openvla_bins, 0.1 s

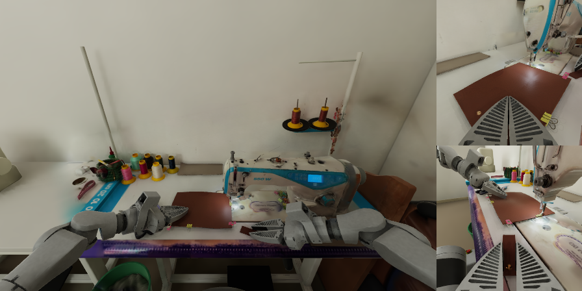R 133 312 641, -79 29 53, 40 -41 82, 24. L -136 267 722, 66 12 74, 67 34 -66, 0. Base. Camera 583, 0 -89 -45

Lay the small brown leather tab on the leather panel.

128 126 126 128 128 128 43 128 128 128 128 128 128 0 128 128 128
